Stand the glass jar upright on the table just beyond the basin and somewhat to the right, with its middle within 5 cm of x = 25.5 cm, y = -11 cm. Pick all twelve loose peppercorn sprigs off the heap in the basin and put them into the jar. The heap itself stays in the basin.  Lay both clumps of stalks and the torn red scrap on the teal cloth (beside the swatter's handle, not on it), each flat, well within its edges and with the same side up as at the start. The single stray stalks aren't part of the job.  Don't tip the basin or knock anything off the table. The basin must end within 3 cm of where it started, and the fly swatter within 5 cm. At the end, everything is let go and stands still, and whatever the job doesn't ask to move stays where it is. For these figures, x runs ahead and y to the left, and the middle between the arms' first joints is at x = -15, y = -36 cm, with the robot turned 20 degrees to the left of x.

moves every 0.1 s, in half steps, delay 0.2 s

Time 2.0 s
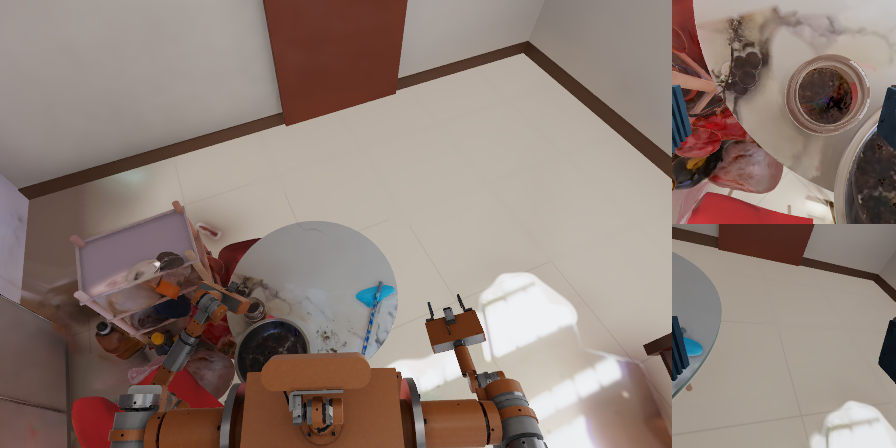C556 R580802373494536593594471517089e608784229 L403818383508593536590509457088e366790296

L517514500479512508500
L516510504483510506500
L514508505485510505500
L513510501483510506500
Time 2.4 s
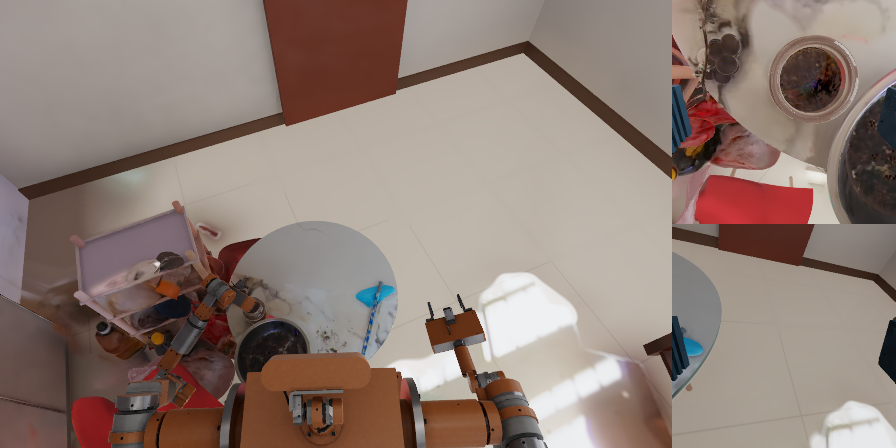C556 R580802373494536593594471517089e608784229 L406821383505598521586507450088e369786307

L513508504485510505500
L510506504489508503500
L507508504494504503500
L506510503
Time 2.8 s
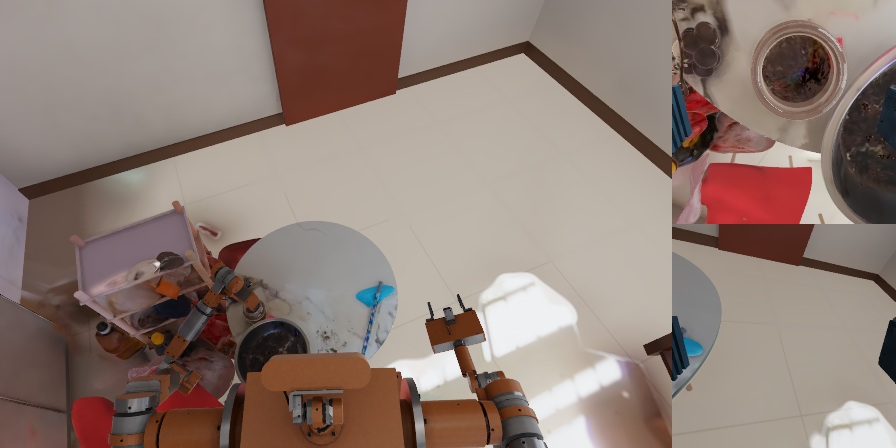C556 R580802373494536593594471517089e608784229 L409824383502600508582503443088e372784314

L506508503497502500500
L506508503
L504508504499504501500
L504508501
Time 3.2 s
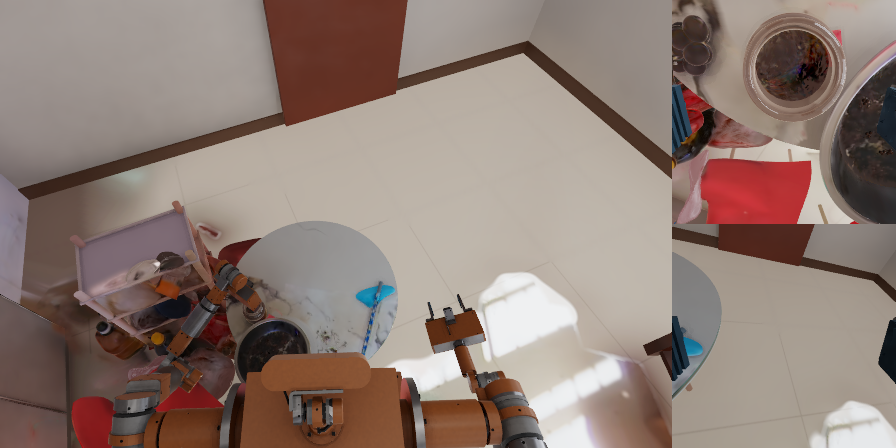C556 R580802373494536593594471517089e608784229 L409826382501600504582502442088e374783316

L503506503499502501500
L503508503
L506508503497502500500
L504508501
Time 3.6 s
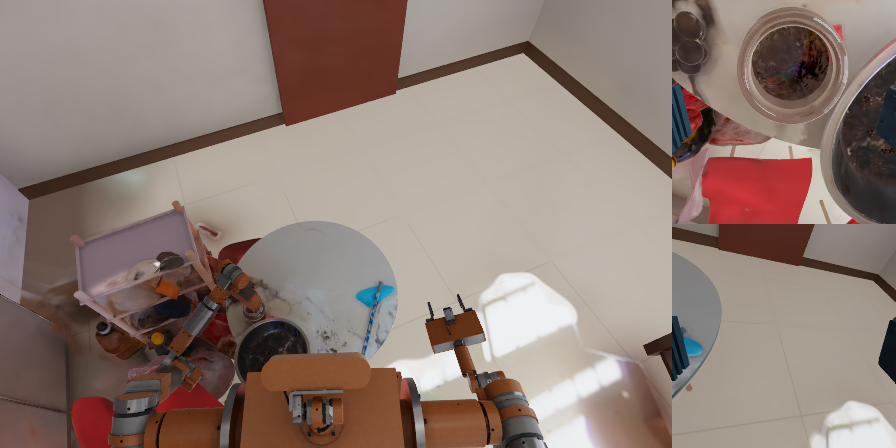C556 R580802373494536593594471517089e608784229 L410828382500600502581501441088e374783317

L504506504
L504508501499502501500
L504508501
L503504503500504500500
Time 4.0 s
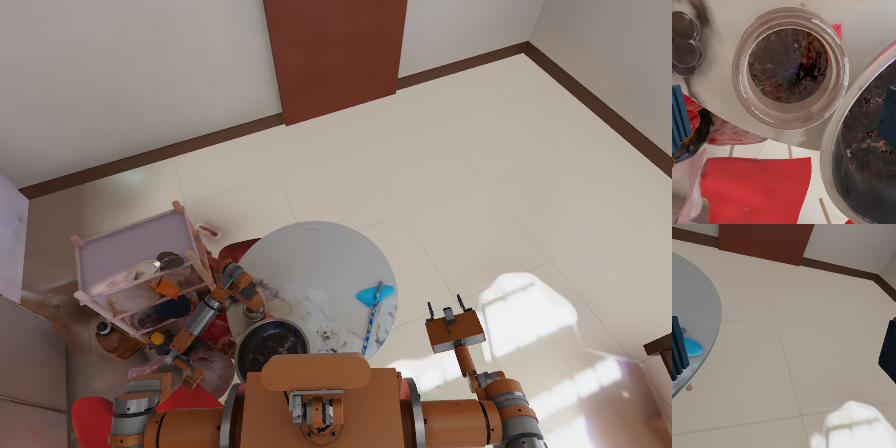C556 R580802373494536593594471517089e608784229 L410830382500600500580500441088e375782317

hold
hold
L503500503
L503500503
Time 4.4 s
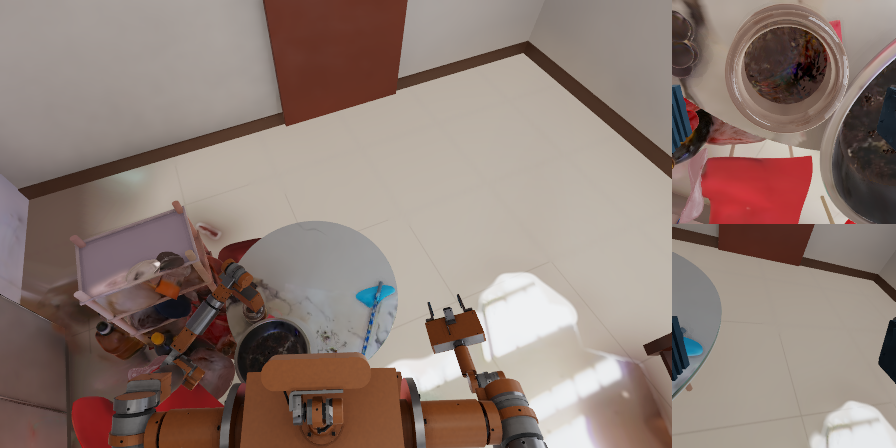C556 R580802373494536593594471517089e608784229 L410831382499600499579500439088e375782318

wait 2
L504520504e513506495
L510556507e529518484
L510560504e532518481
L506532497e517510491
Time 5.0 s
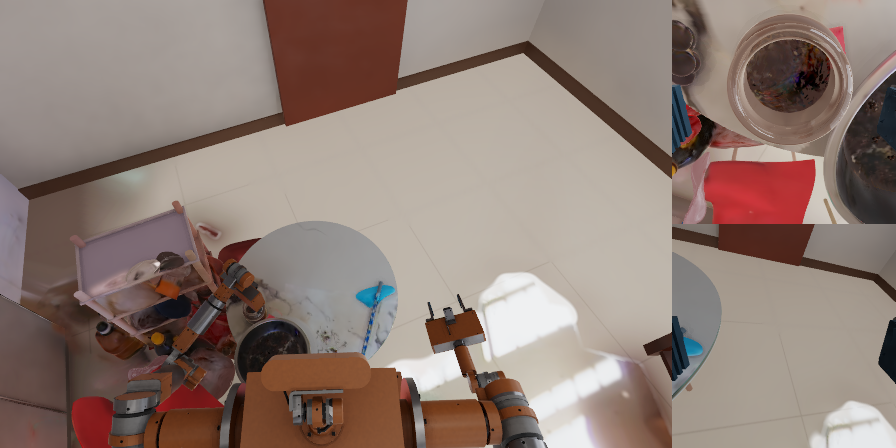C556 R580802373494536593594471517089e608784229 L411834384499600501579501438088e377783317

L501508499
hold
hold
hold
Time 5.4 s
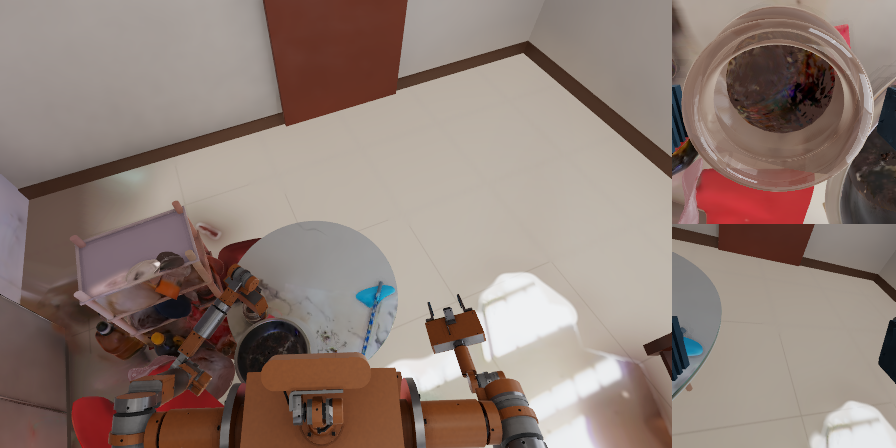C556 R580802373494536593594471517089e608784229 L412841383499600499579500439088e380785315

L500500500500500500474
L500500500500500500474
L500500500500500500484
L500500500500500500493
L500482500500500500493
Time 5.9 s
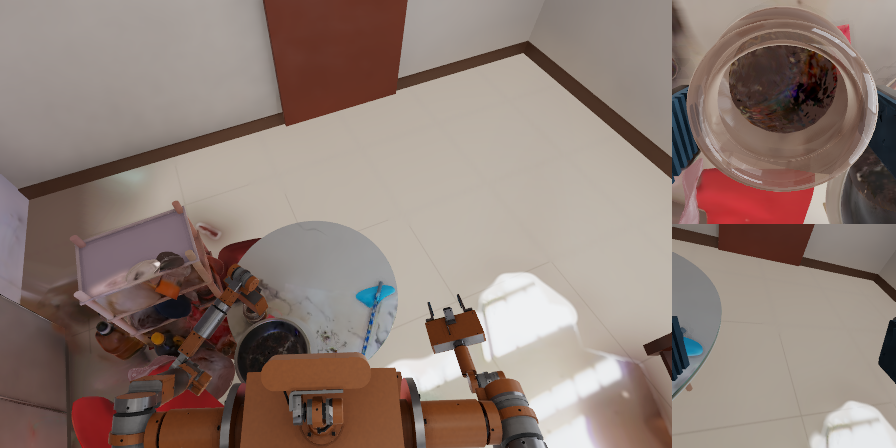C556 R580802373494536593594471517089e608784229 L412841383499600499579501439070e380785315

L500464500500500500493
L525452523
L549448547
L560444556
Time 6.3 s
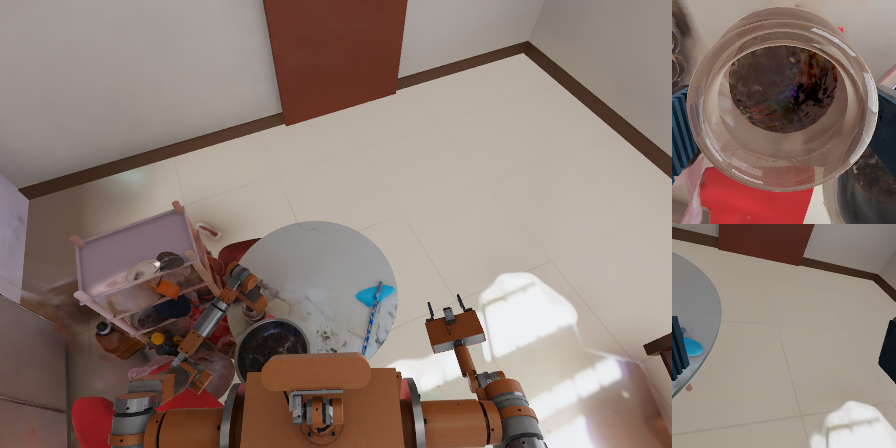C556 R580802373494536593594471517089e608784229 L413836384499600499579500438070e381784317

L558444555
L531468532
L507490510
hold
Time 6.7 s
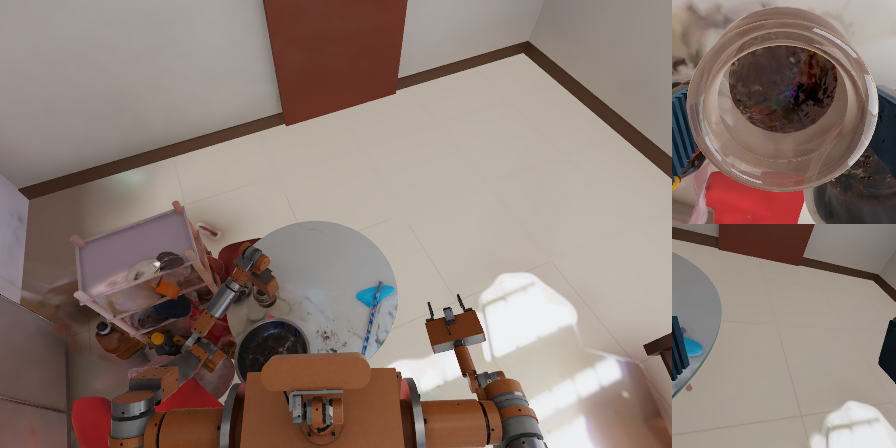C556 R580802373494536593594471517089e608784229 L425825395500600501579500438070e390778328

hold
hold
hold
L542520490497498500490e528506496
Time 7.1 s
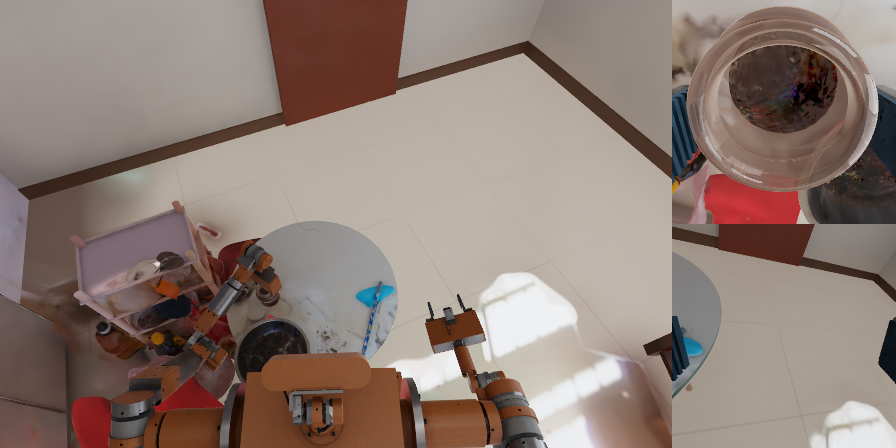C556 R580802373494536593594471517089e608784229 L426824395501600500578499438070e393777329

L632558468e584516486
L697574446500502500504e622518472
L664552449501504499490e601512475
L571520474499502499493e544504489
L513502495500500500494
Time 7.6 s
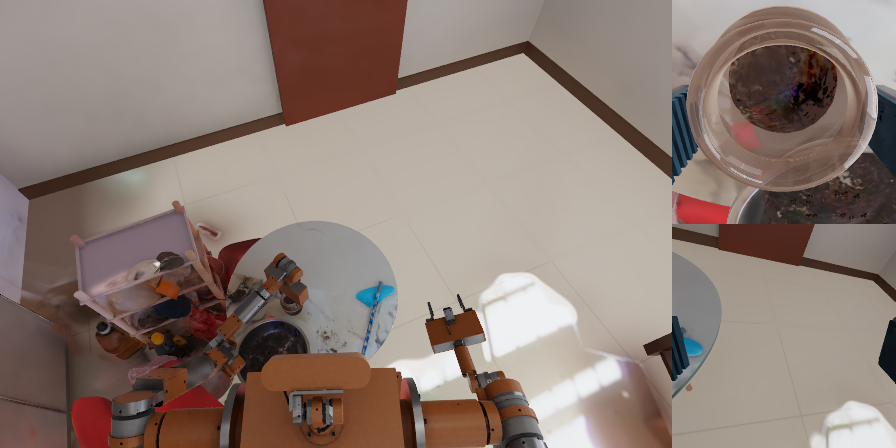C556 R580802373494536593594471517089e608784229 L453835387499600499579500439070e407779326

L500500500500500500493
hold
hold
hold
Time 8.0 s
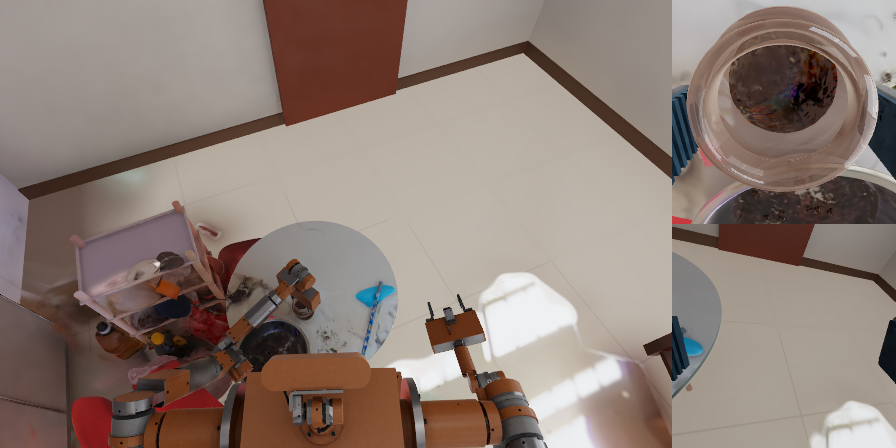C556 R580802373494536593594471517089e608784229 L459837386500600500579500438070e412780325

hold
L500504500
L500508500
L500508500
L500508500
L500508500
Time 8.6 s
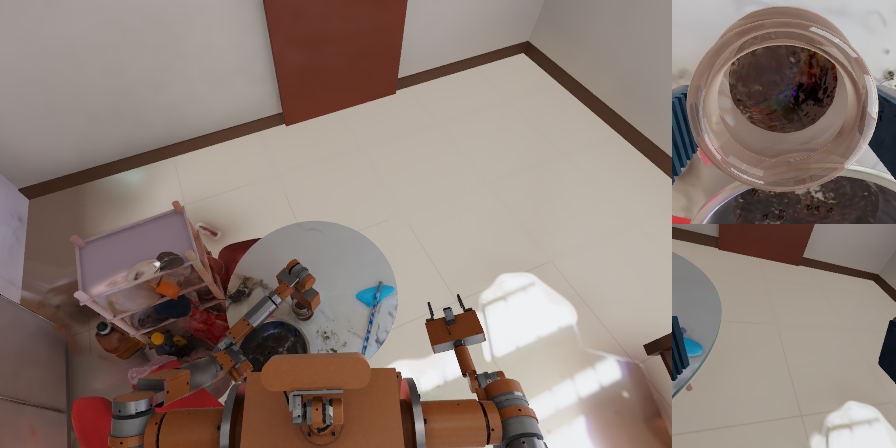C556 R580802373494536593594471517089e608784229 L458838385499600499579500438070e412780325

L500508500
L500508500
L500508500
L499506499
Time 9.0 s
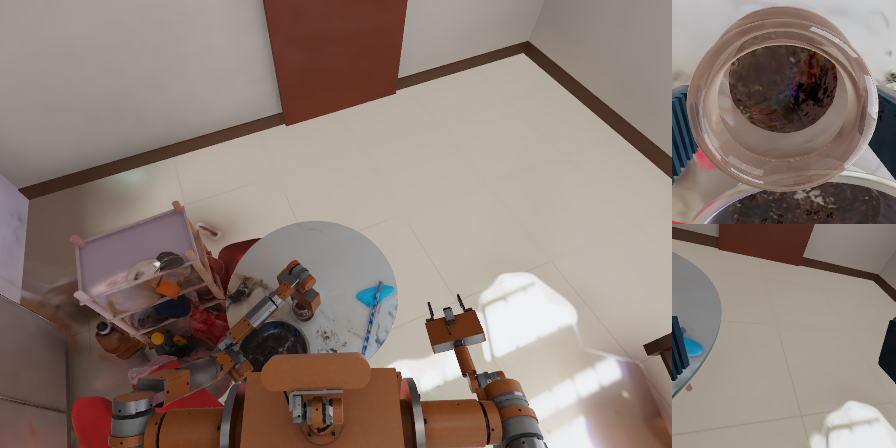C556 R580802373494536593594471517089e608784229 L459840385500600499579499439070e412780324

L499506499
L501506499
L500506500
L500500500
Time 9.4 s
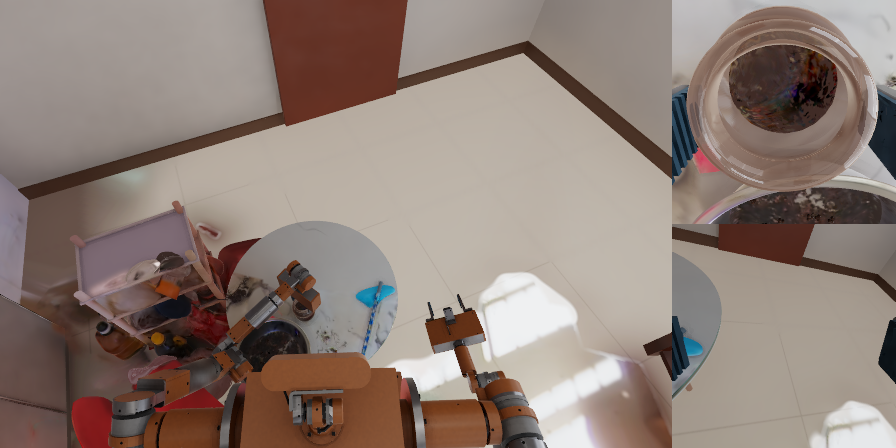C556 R580802373494536593594471517089e608784229 L459840386500600499579500439070e412780324

L500500500
hold
hold
L500500500500500500517
L500500500500500500517
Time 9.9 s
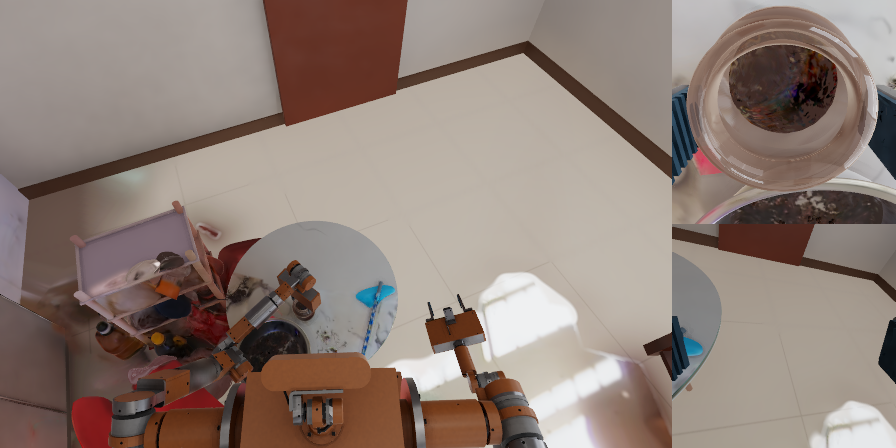C556 R580802373494536593594471517089e608784229 L459840386500600500579500439070e412780325

L500500500500500500510
hold
hold
hold
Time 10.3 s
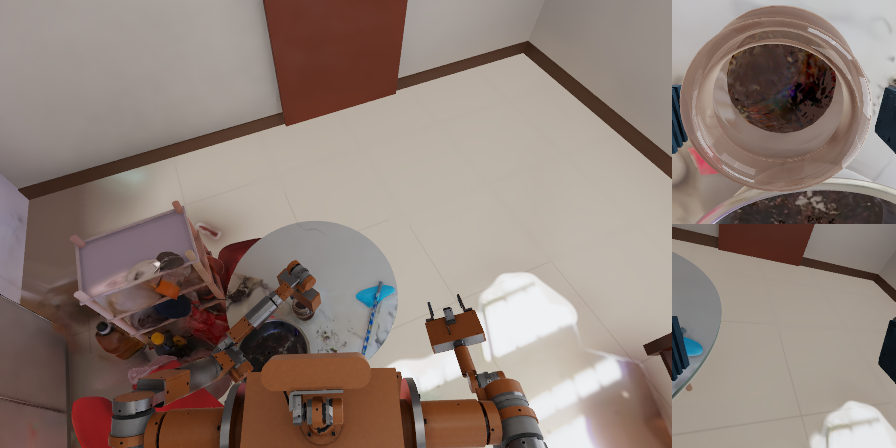C556 R580802373494536593594471517089e608784229 L459840386500600500579500439086e412780325

L500488500
L500478500
L501466501
L500456500
L492456485
L488458469
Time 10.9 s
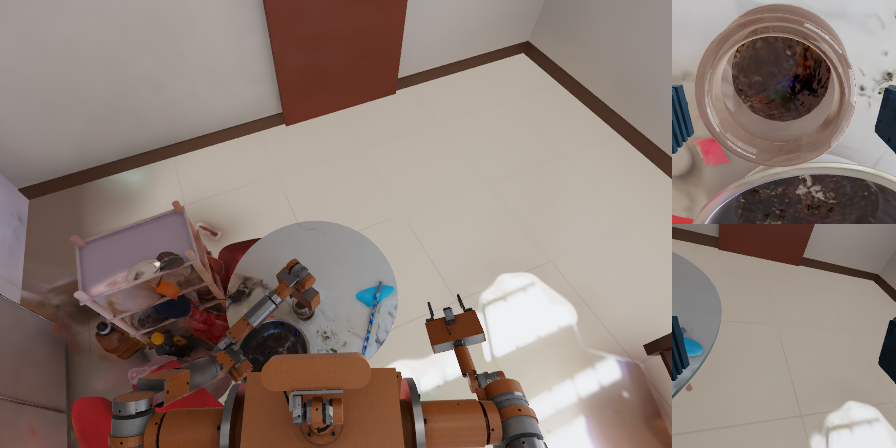C556 R580802373494536593594471517089e608784229 L458836386500600499578500438086e412780325

L494476480
L498498496
hold
hold
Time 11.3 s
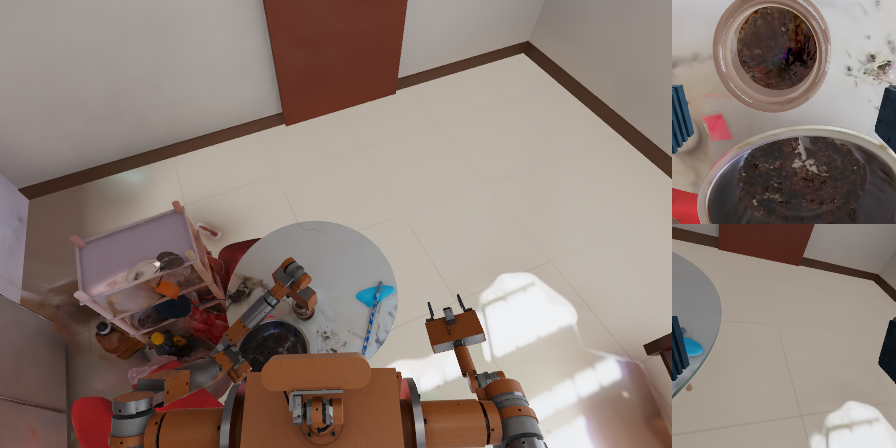C556 R580802373494536593594471517089e608784229 L457828382500600500579500438086e411781324

hold
L494504489e493508490
L478518460e475528465
L460532423e457548435
L452536397e444556414
L453532387e442550407
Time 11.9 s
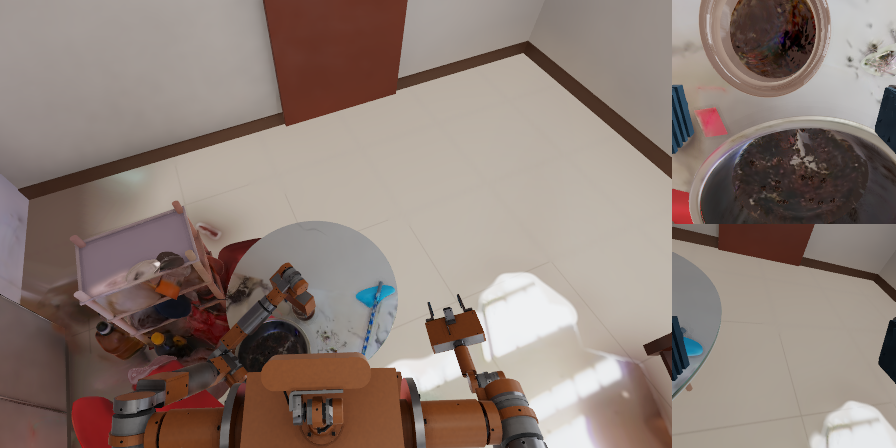C556 R580802373494536593594471517089e608784229 L454830377501600500579500438086e408784319

L459524398e450538417
L474514431e469522446
L491506472e488508478
L498502496
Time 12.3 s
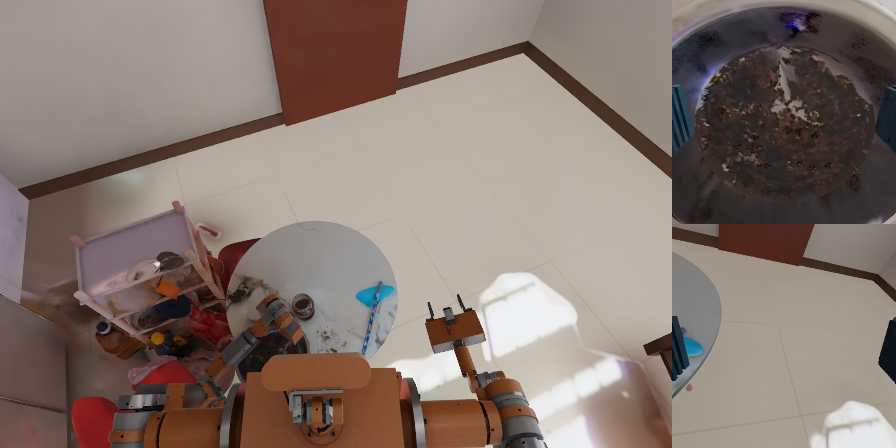C556 R580802373494536593594471517089e608784229 L445836355500600500579500438086e397793302

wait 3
L499500499e499500499
L496504499500506500500e497500497
L493508499499512499500e493502496
L489510497499518499500e490502496
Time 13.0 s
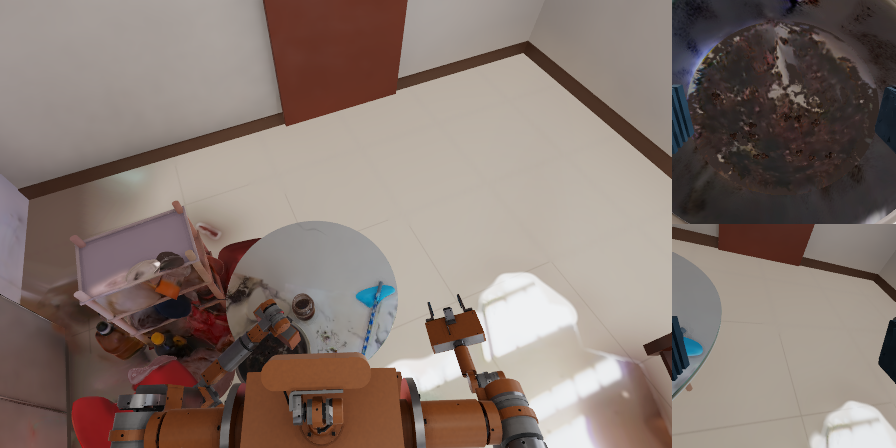C556 R580802373494536593594471517089e608784229 L443837353500600500578500438086e395794300

L487512496497522500500e487502493
L483516495496526499500e486502495
L480518495496532496500e481502491
L477520495497534497500e480502489
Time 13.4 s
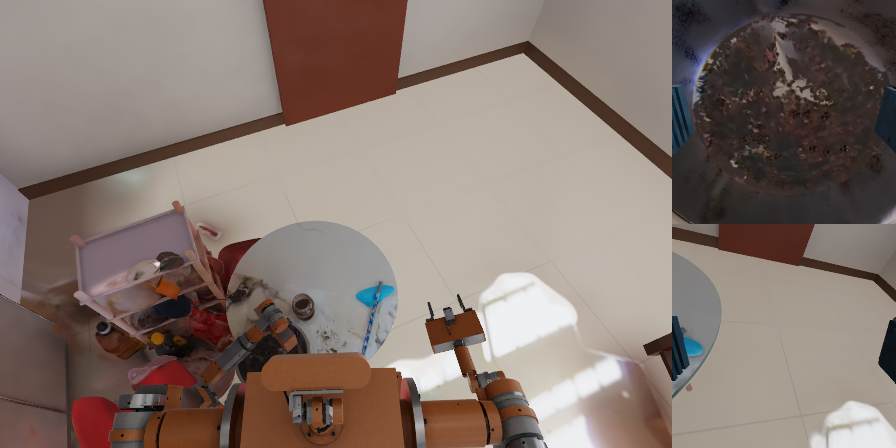C556 R580802373494536593594471517089e608784229 L442838353501600498568498426086e394795299

L474522495497536497500e477502489
L473522494496538496500e477502489
L471520492497540494500e476502488
L471520492497540494500e476500488
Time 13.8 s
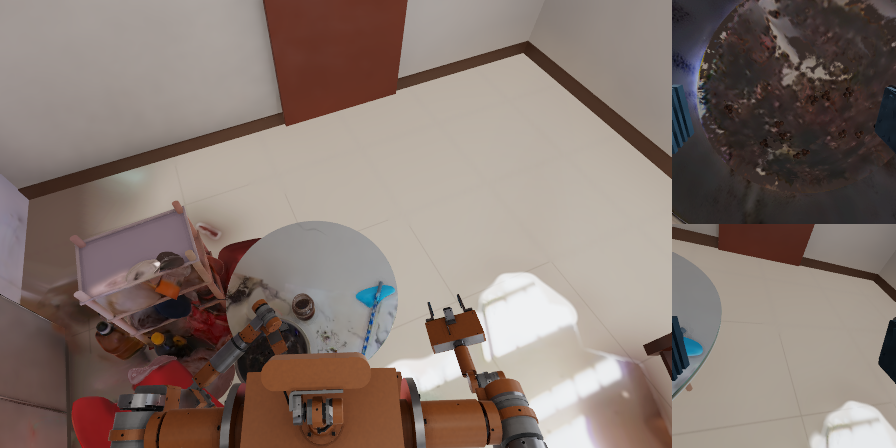C556 R580802373494536593594471517089e608784229 L437843352503600495545494411086e389795297

L470522494497540494500e476500488
L472520495500540494500e476500488
L470518494500538494500e476500488
L470518494498538493500e477498489
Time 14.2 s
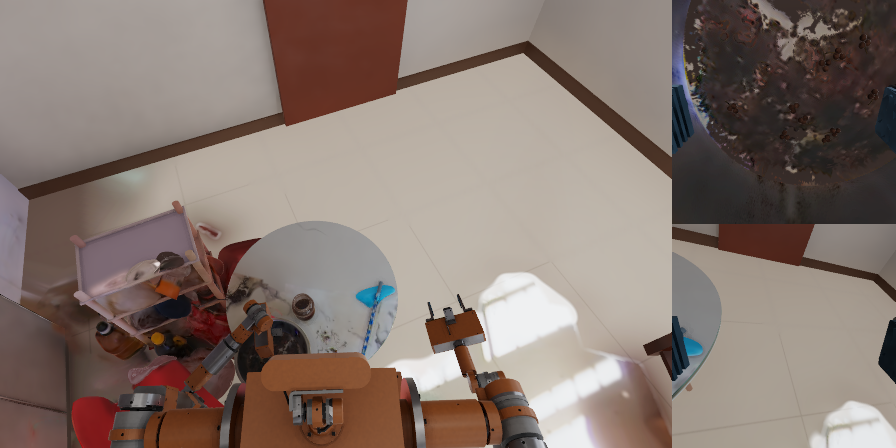C556 R580802373494536593594471517089e608784229 L431847350505600492514491401086e384795294

L473518494500536494500e479498491
L474516495500532494500e481498491
L477514495500530494500e483498492
L479510496501526496500e484498493
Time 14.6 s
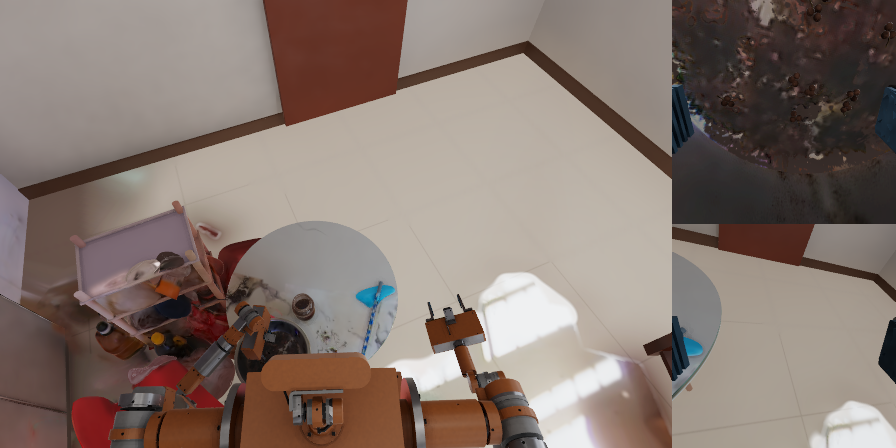C556 R580802373494536593594471517089e608784229 L426851349508599490484491402086e379795292

L482508496500522497500e487498493
L486508498500518497500e490498496
L490506499500512497500e493500496
L493504499501508499500e494500497
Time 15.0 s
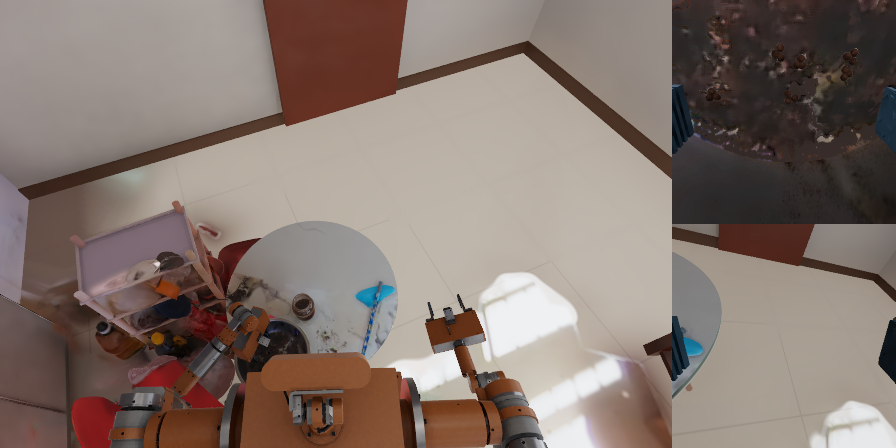C556 R580802373494536593594471517089e608784229 L422853349509599489465493406086e376795290

Le499500499
hold
hold
hold
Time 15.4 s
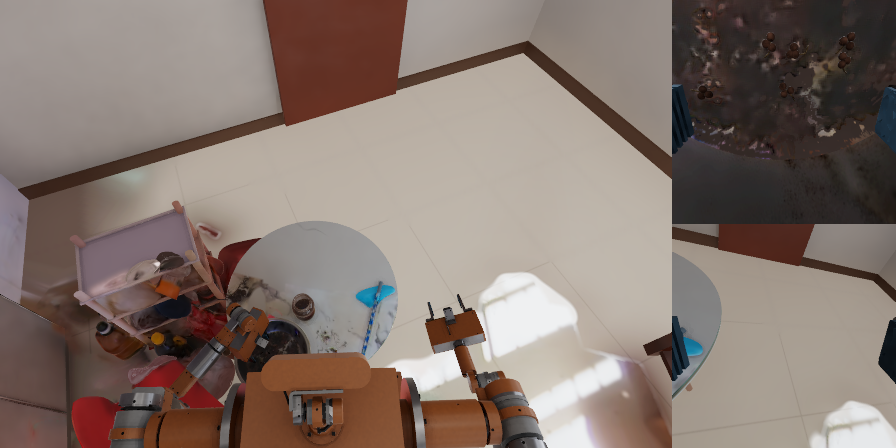C556 R580802373494536593594471517089e608784229 L420854348510599488461493408086e375795290

hold
L500504500500500500460
L501508499500500500460
L500508497500500500460
L500506497500500500460
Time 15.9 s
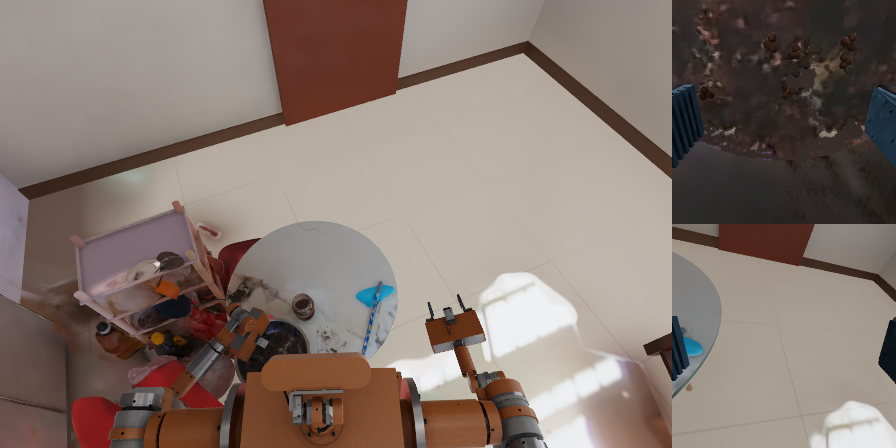C556 R580802373494536593594471517089e608784229 L421855348510599489461494408070e375795290

L500506497500500500468
L500510497500500500480
L499510499500500500492
L500506497
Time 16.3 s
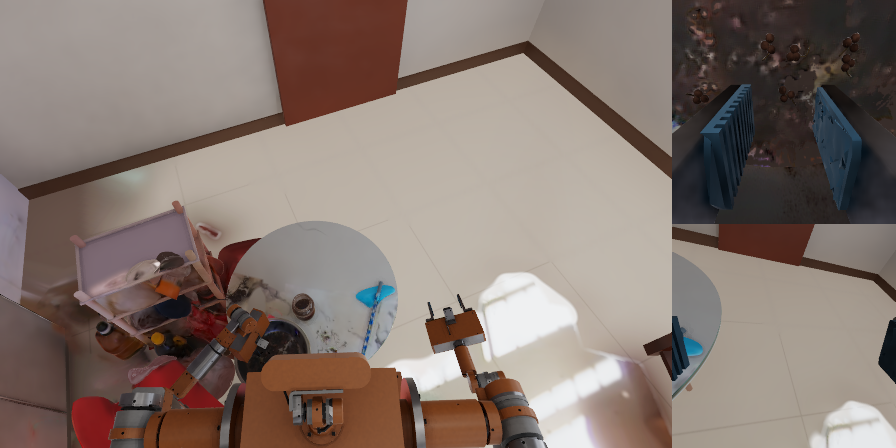C556 R580802373494536593594471517089e608784229 L421856348510599489461494408026e375795289

L501508499
L501510499
L499508499
L499506499
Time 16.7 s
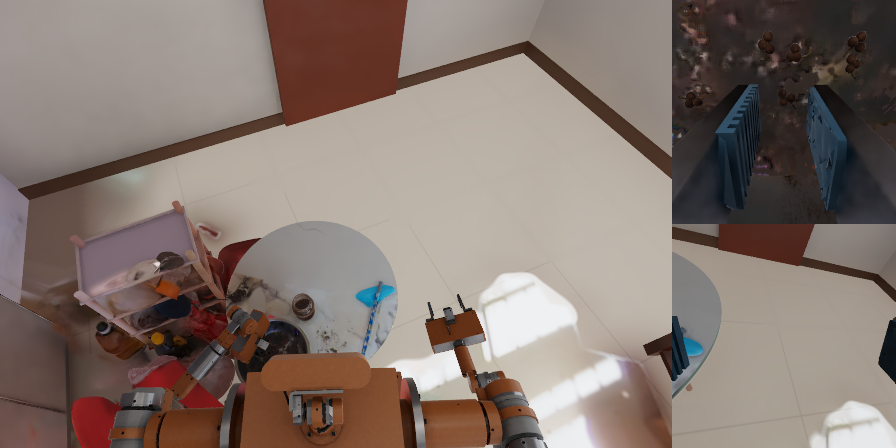C556 R580802373494536593594471517089e608784229 L421858348510599489461494408021e375795288

L500508497
L501508499
L501508499
L501508499
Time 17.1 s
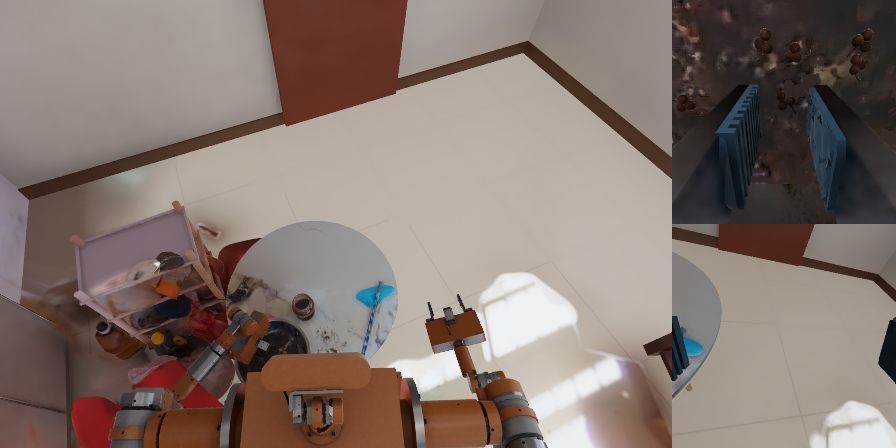C556 R580802373494536593594471517089e608784229 L421860347510599489461494408021e375795288

L499506499
L499506499
L501508499
L501508499
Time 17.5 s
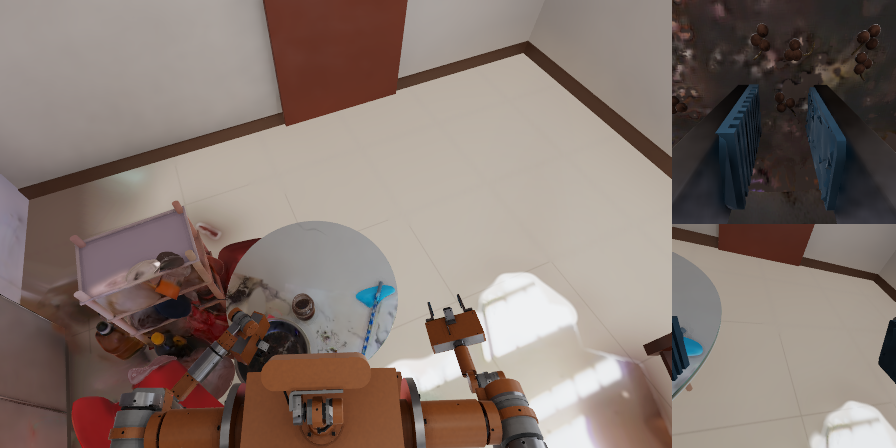C556 R580802373494536593594471517089e608784229 L420861347510599489461494408021e375795287

L500500500
L500500500
L500500500
L499498499
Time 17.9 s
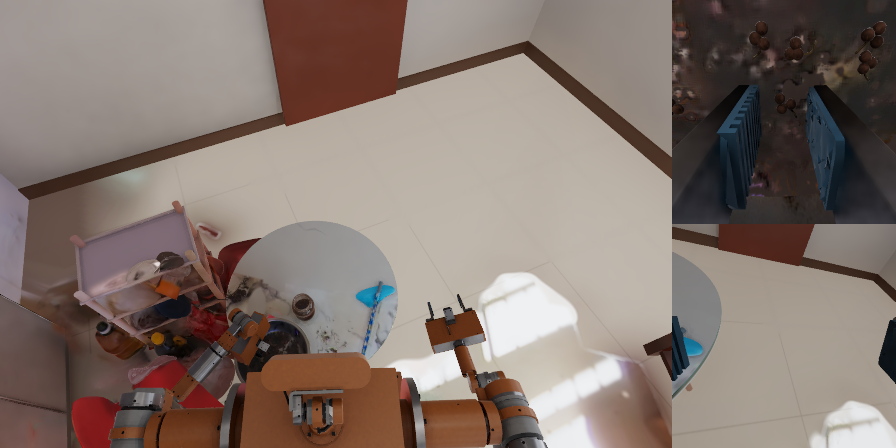C556 R580802373494536593594471517089e608784229 L421862347510599489461494408020e375795287

L499496499
hold
L500500500500500500486
L500500500500500500486
L500500500500500500495
hold
L499490501
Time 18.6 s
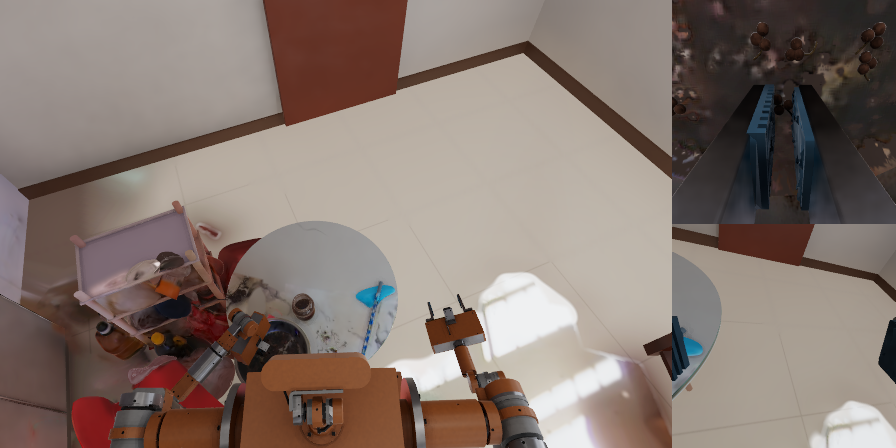C556 R580802373494536593594471517089e608784229 L421862347510599489461494408008e375795287

L499478501
L525464529503500503500
L551452554506500503500
L561446563506500503500
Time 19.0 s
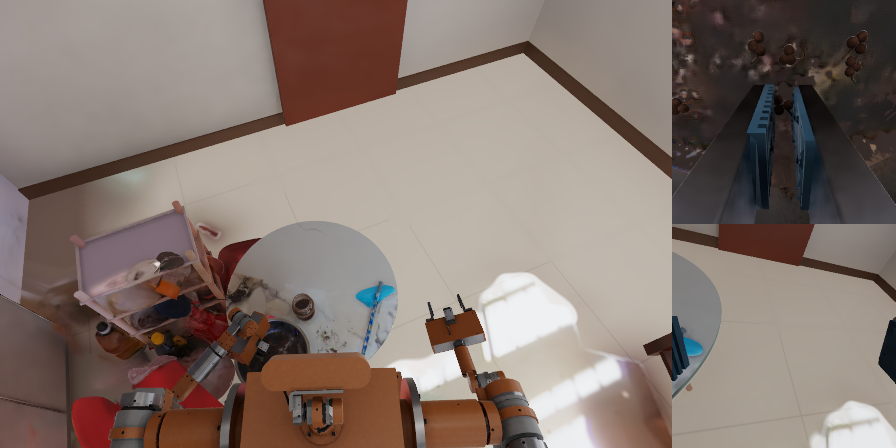C556 R580802373494536593594471517089e608784229 L420859347509599489461493408008e376795289

L561446563506500503500
L563446565506500503500
L561446563506500503500
L561446563507500504500
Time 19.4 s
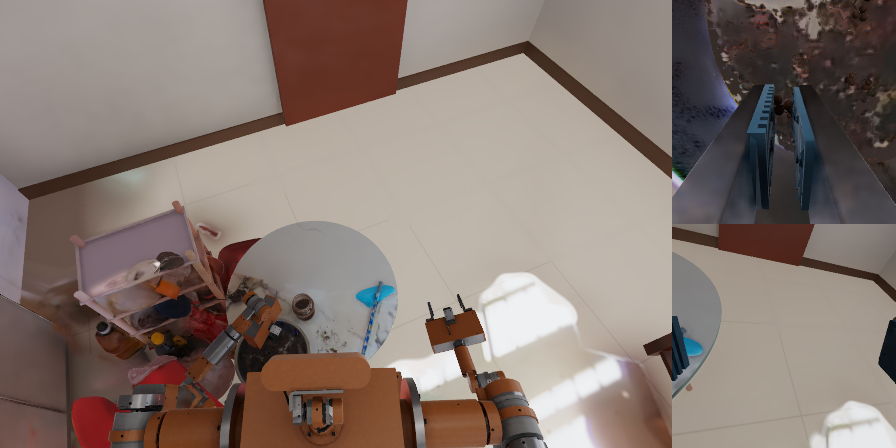C556 R580802373494536593594471517089e608784229 L433848360507600493461496408008e387793302

L563446562506500505500
L563446562506500503500
L561446563506500503500
L560446562504500504500
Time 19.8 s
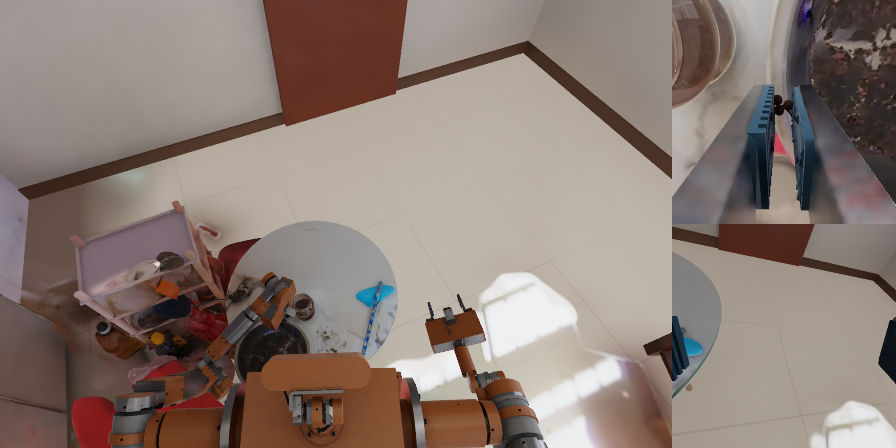C556 R580802373494536593594471517089e608784229 L446837373503600497461498408008e399787316

L561444563506500503500
L535466536
L510490510
hold
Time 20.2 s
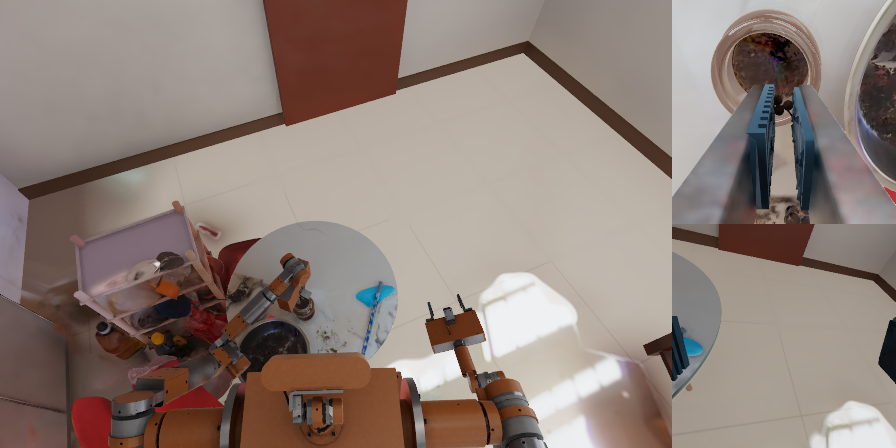C556 R580802373494536593594471517089e608784229 L458826386501600500461501408008e410778327

hold
hold
L500538503e500506492
L500610503e502520474
L497622494e503524470
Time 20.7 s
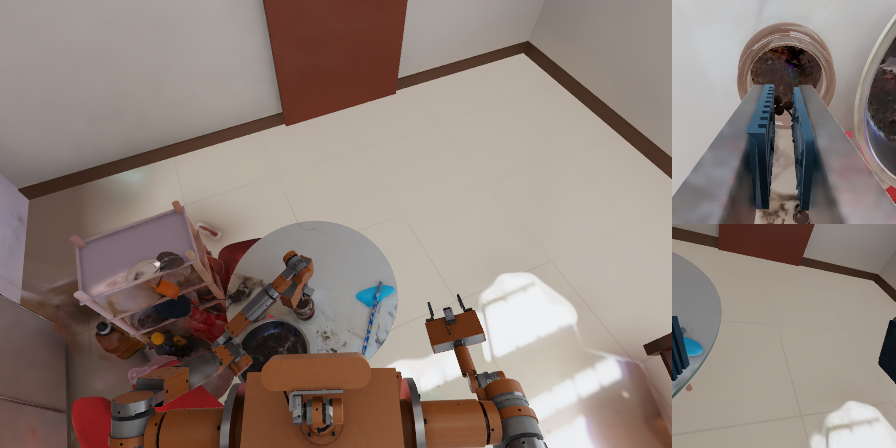C556 R580802373494536593594471517089e608784229 L460826387501600501461502408008e412777328

L495560490e504510484
L497512494
hold
hold
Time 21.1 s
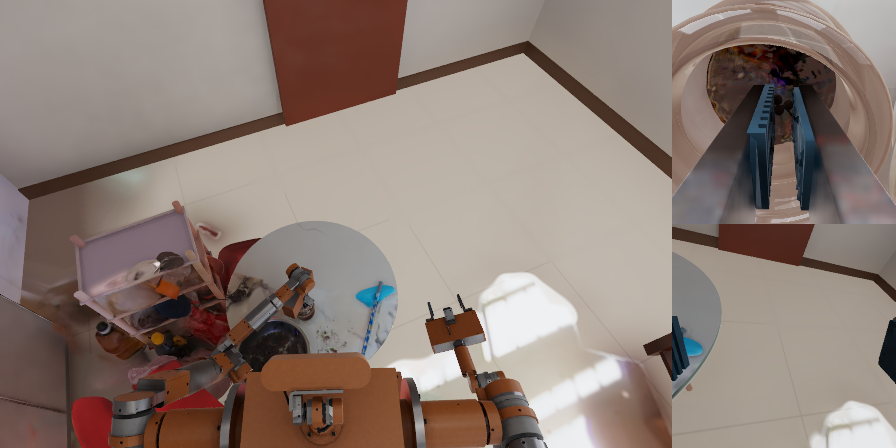C556 R580802373494536593594471517089e608784229 L458845385500600500462500408008e412781323

hold
L501500501500500500512
L501500501500500500512
L500500500499500501506
hold
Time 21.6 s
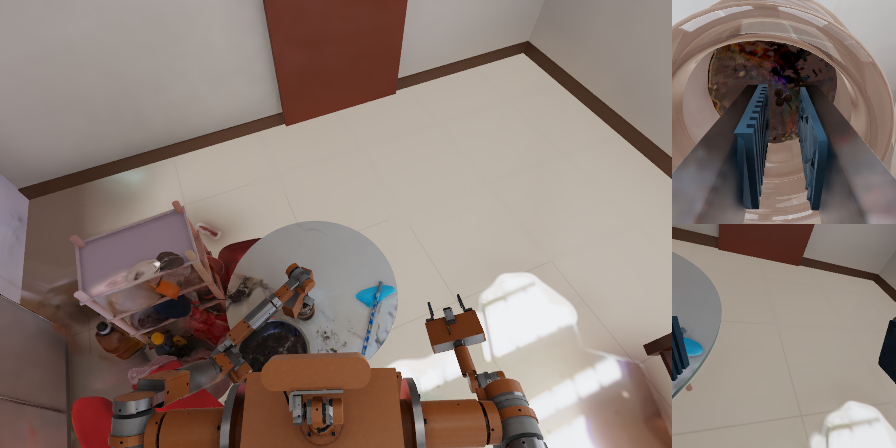C556 R580802373494536593594471517089e608784229 L458845385500600500462500408016e412781323

hold
hold
L500456500
L500412500
L497426480
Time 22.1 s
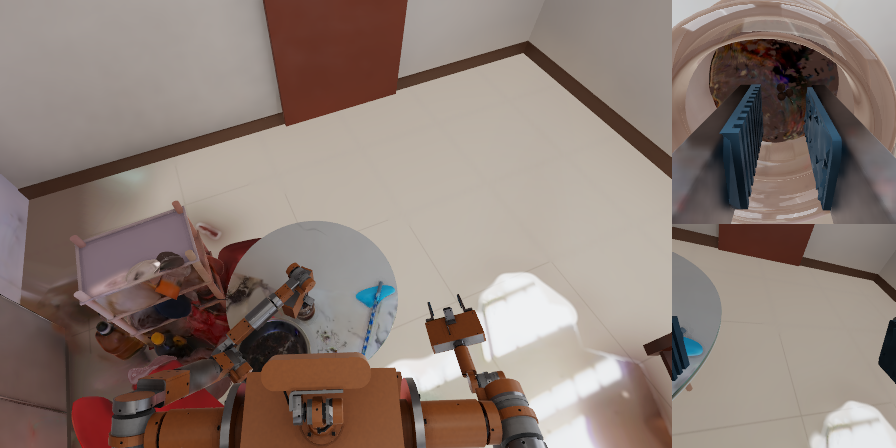C556 R580802373494536593594471517089e608784229 L458843386499600499462499408019e412780324

L487456455
L484466444
L484468444
L492482471
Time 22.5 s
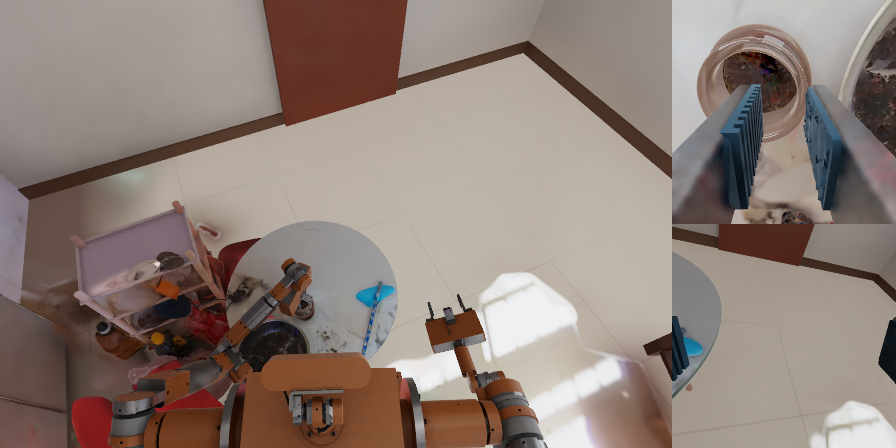C556 R580802373494536593594471517089e608784229 L457828380501600500461500408019e412781323

L500498494
hold
hold
L491522483502502504500e488510486
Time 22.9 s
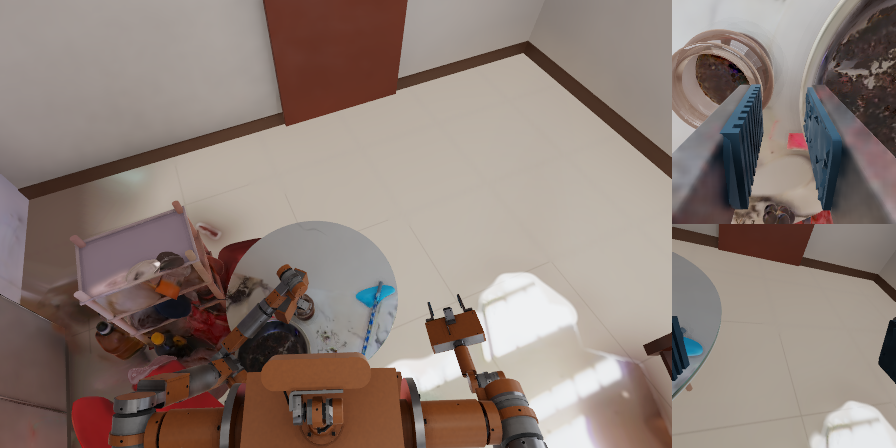C556 R580802373494536593594471517089e608784229 L455825374501600500461500408019e409785318

L470576436500508514500e463536449
L453628375498516523500e439554410
L447644332494520524500e429558386
L454624327492522520500e436544390
L472578378495516511500e457526423
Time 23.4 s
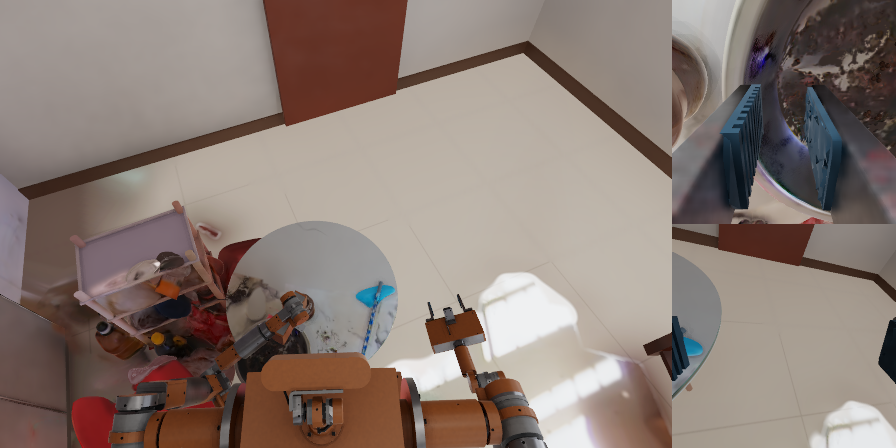C556 R580802373494536593594471517089e608784229 L448843356488599501454495411019e402791307

L487530447496506504500e482510467
L495504490
hold
hold
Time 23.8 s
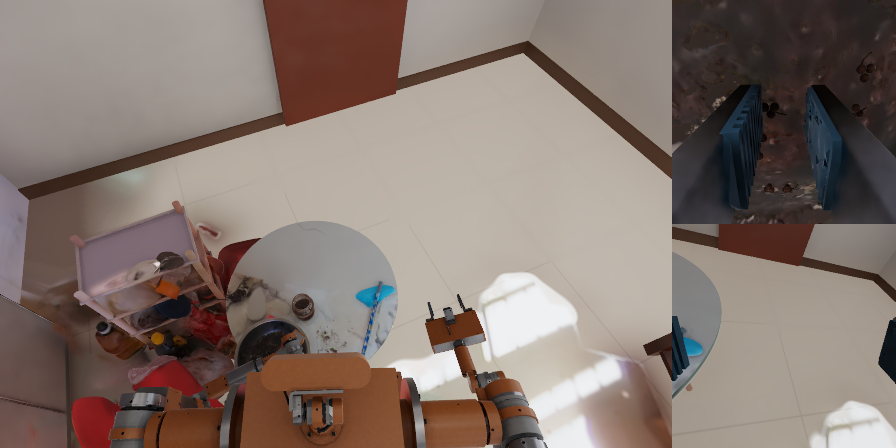C556 R580802373494536593594471517089e608784229 L443858335480598498447488416019e393797292

hold
L499504501
L500508503
L499508504497500500500e525508474
L497506503e532510467
L503506497
L500508500
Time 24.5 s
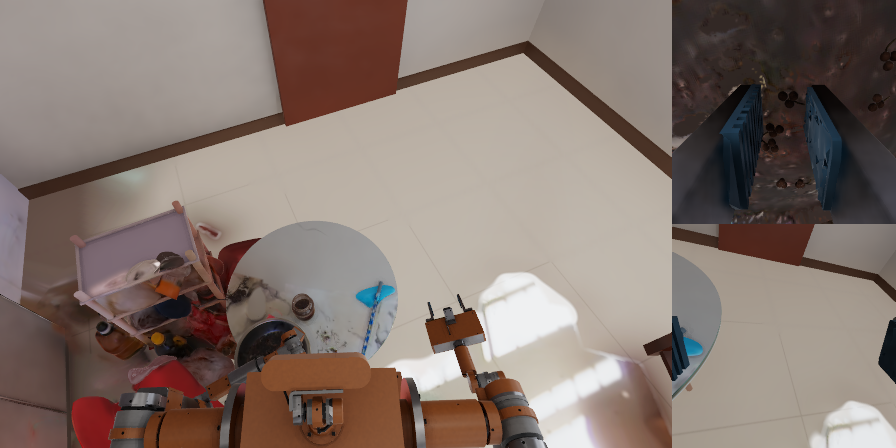C556 R580802373494536593594471517089e608784229 L443858337481598499447489416019e395797291

L497508500
L499508499e520506473
L499506499e526506470
L503508494
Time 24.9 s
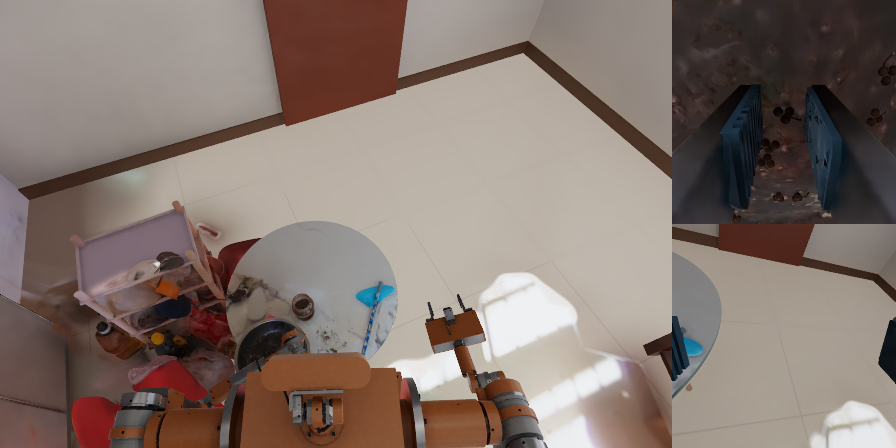C556 R580802373494536593594471517089e608784229 L442860337481598498447488416019e398798288

L500500500
L500500500
hold
L500498500
